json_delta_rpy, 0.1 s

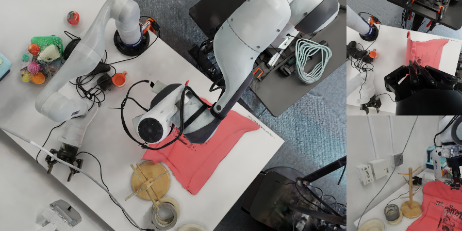R 550 19 267, -27 -12 -95, -37 93 -1, 9. Camera 641 147 1439, -8 -10 -99, -78 62 0

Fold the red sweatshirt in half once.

{"arm": {"position": {"x": -2.3, "y": 6.9, "z": 2.1}, "grip": 0.00}}
